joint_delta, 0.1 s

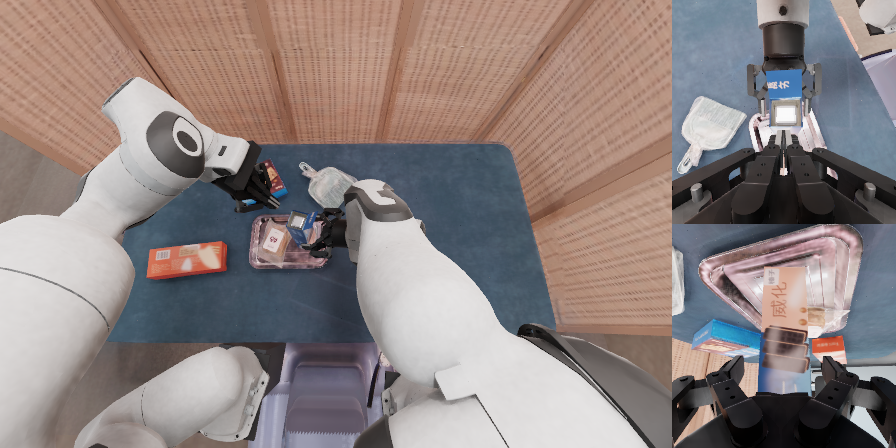R joints 76 13 -48 -145 110 128 -11, 402 93 124, 13 82 -56, -99 16 0, 78. L joints 38 -20 -32 -140 -41 107 81, 415 171 277, -7 -50 -87, -99 16 -1, 1. Camera 167 -15 861, 34 5 -94, 12 -99 0

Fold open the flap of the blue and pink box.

R494394465458411548517499 L513511521523526474509499
